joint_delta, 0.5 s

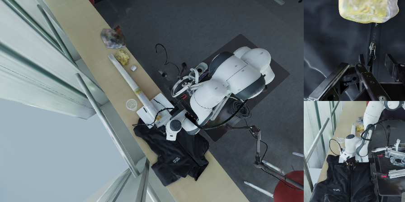R joints -4 43 5 -120 -9 164 -85, 545 25 38, -1 0 -100, -100 -7 1, 40. Camera 700 -8 1102, -16 -23 -96, -82 57 0

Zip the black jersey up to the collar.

R510510495512501499509500
